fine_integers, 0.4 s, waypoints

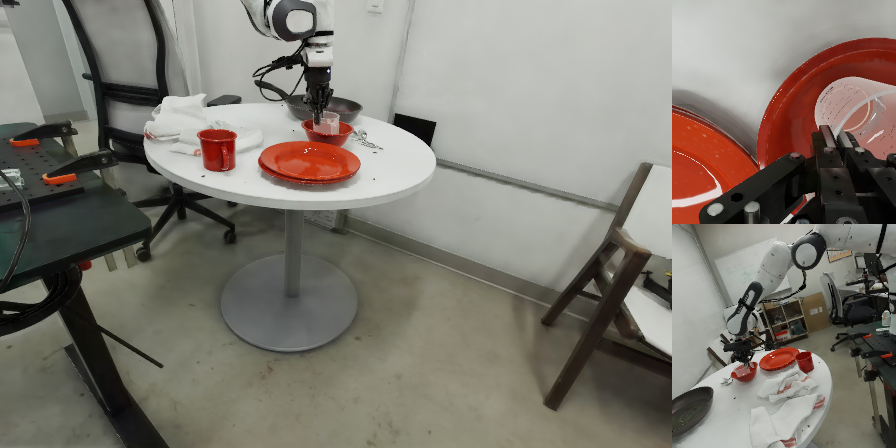R 780 -98 81, 14 1 -99, 99 7 14, 3. Camera 22 -762 341, 69 50 -52, 64 -76 11
78003,-9754,8064,20682,22293,1531,339

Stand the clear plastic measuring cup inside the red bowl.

78019,-9747,8012,20657,22314,1556,3047
